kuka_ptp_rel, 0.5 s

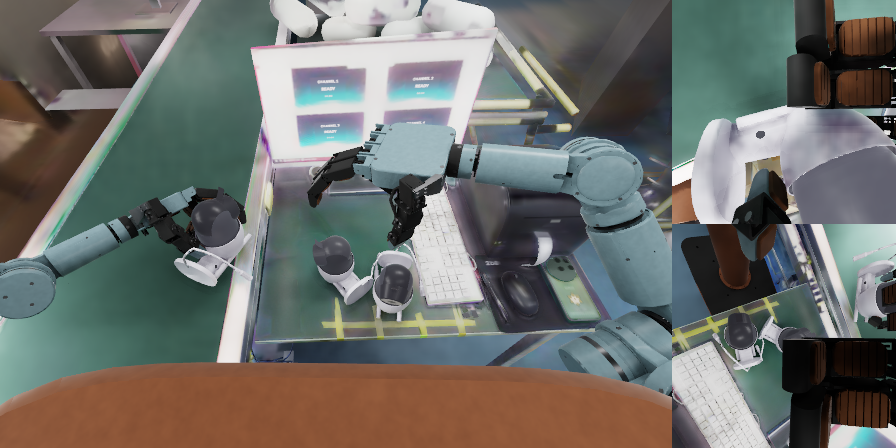R joints 145 -94 59 80 -117 54 -27, 372 -42 314, -17 -1 -99, -71 -69 13, 123, tips -78 -50 122, -114 -186 107, -91 -203 100, -14 -81 60, 5 -91 51. L joints -149 -36 -147 -102 -94 -48 -12, 417 245 191, -50 -55 -67, 87 -36 -35, 82, tips -68 65 112, -94 165 114, -68 172 112, -12 82 61, 8 91 52. Torso joints 108. Base. Camera 62 3 692, 62 2 -79, 1 -100 -1

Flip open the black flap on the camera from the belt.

R: PTP_REL {A1 -1.70, A2 3.06, A3 2.21, A4 0.76, A5 3.59, A6 1.37, A7 -3.75}
R: GRIP(123.1)
L: PTP_REL {A1 -0.41, A2 1.64, A3 -0.17, A4 4.22, A5 10.16, A6 2.65, A7 -9.63}
L: GRIP(36.4)
